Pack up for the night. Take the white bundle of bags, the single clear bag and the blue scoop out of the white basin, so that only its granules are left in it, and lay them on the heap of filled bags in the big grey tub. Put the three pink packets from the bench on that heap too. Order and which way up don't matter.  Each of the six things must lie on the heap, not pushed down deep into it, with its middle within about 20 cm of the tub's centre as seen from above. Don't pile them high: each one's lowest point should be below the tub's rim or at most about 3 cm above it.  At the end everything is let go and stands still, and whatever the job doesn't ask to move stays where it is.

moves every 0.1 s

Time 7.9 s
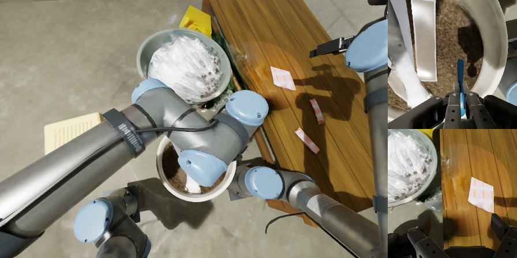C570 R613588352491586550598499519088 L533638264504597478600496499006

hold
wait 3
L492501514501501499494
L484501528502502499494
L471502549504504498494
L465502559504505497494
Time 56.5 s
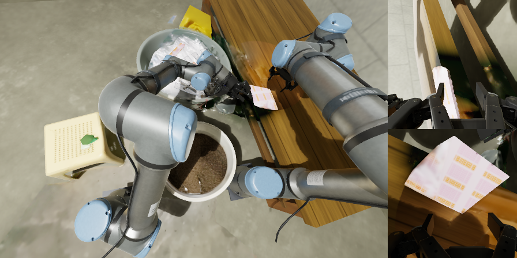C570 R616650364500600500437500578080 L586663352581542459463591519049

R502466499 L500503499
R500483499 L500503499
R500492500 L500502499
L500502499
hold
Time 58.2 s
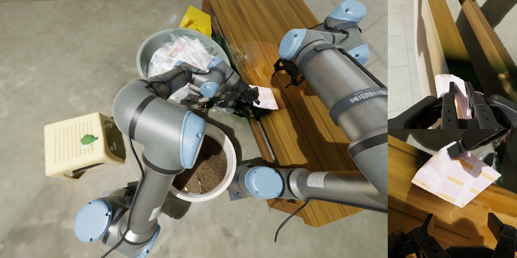C570 R616641364500600500438500578080 L598663345581542458462591518014

L493463505501500500481
L492456506501499500490
L492458506501499500493
L494463505500500500495
L496478504
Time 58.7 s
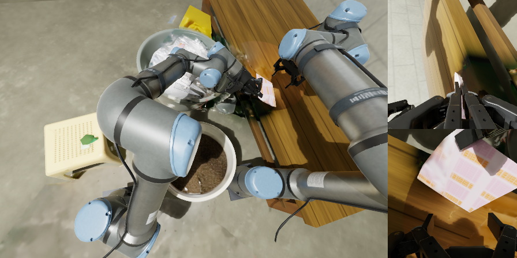C570 R616641364500600500438500578080 L595647347581542458462591518003

L498488502
L499497501
L499497501
L499497501
L499497501
L499498501
hold
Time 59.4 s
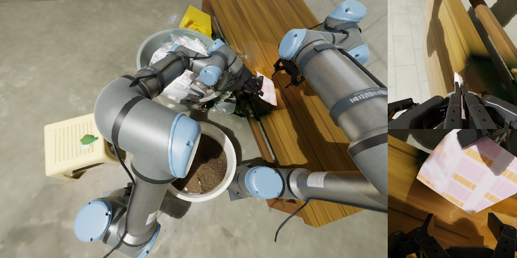C570 R616641364500600500438500578080 L595645347581542458462591518003

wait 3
L488500510
L476500520
L458500535501498500497
L450501542501496500497
L443504548500492500497
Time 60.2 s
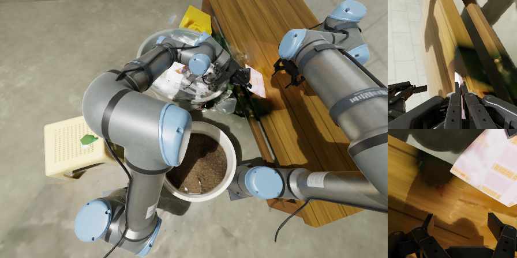C570 R616641364500600500438500578080 L582645358582542461461591518003

L443506548500490500497
L443507548500486500497
L443507548500485499497
L443508548499484499497
L443508548500485500497
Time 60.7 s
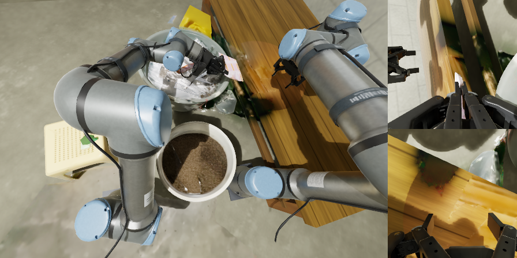C570 R616641364500600500438500578080 L555649380588542478459591509003

L444508548500484500497
L443509548500484500497
L443509548499484500497
L443512548499485500497
L443512548499485500497
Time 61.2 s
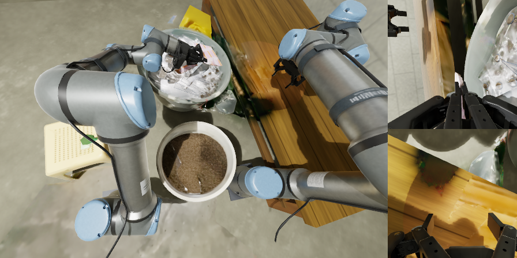C570 R616641364500600500438500578080 L526652404591542503458591498003

L442513548500485500497
L445518547500486500497
L448526544500487500497
L459535535499492500497
L469539526499495500497
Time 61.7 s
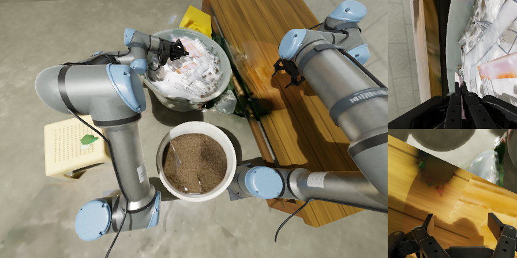C570 R616641364500600500438500578080 L503662423588542520459591490003

L482534515
L488528510
L495515505500500500537
L498508502500500500537
L498503500500500500536
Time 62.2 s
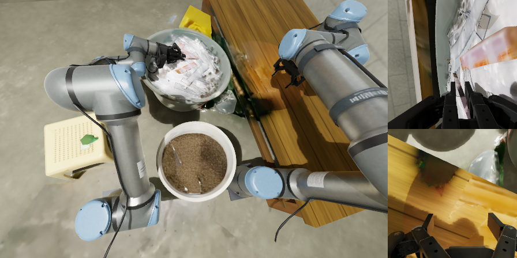C570 R616641364500600500438500578080 L499671426588542521459591490021

L497504499500500500524
L496504499500500500513
L497505498
L498503499
hold
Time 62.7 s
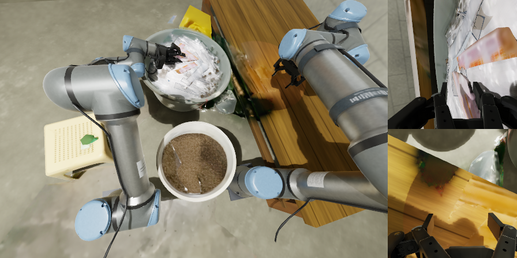C570 R616641364500600500438500578080 L498672426588542521459591490040

hold
hold
L488497497
L476494495
L469477493
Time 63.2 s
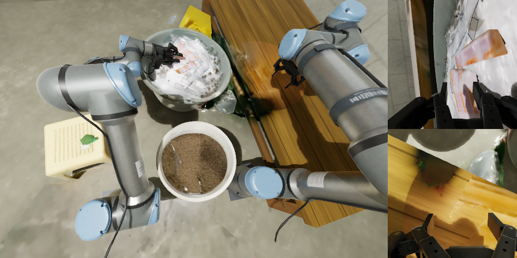C570 R616641364500600500438500578080 L492671425588542521459591489040

L473463494
L483446490498497506510
L492439486496494511510
L498443476492489521528
L499453469490486526519
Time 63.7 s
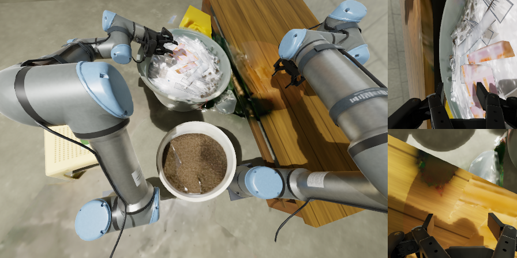C570 R616641364500600500438500578080 L486648418577558525446581479057

L498464469490486527531
L497468473491488523518
L499477481494492517519
L499481485496494513509
L500490493498497506506
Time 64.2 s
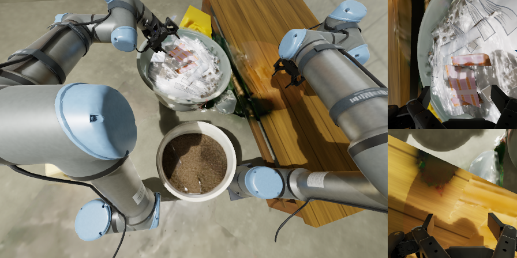C570 R616641364500600500438500578080 L485637408553580527429559462087

L501495497499499503500
L501499500
L501500500
hold
hold
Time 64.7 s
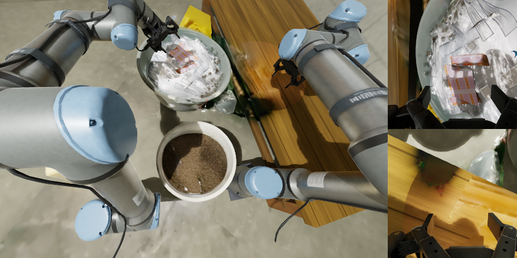C570 R616641364500600500438500578080 L485636407551582527428557461087

hold
hold
hold
hold
hold
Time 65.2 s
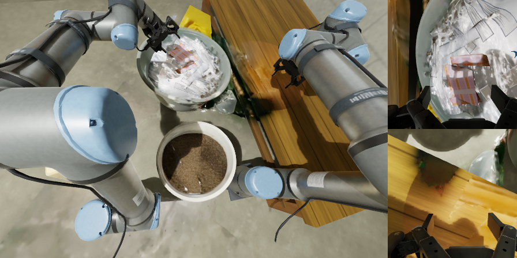C570 R616641364500600500438500578080 L485636407551582527428557461087

hold
hold
hold
hold
hold
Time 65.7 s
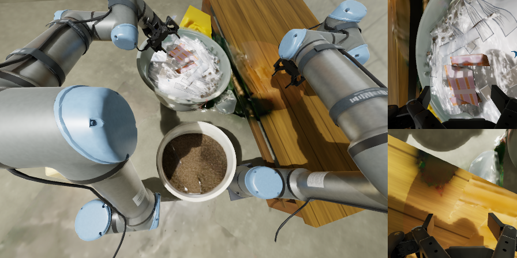C570 R616641364500600500438500578080 L485636407551582527428557461087

done
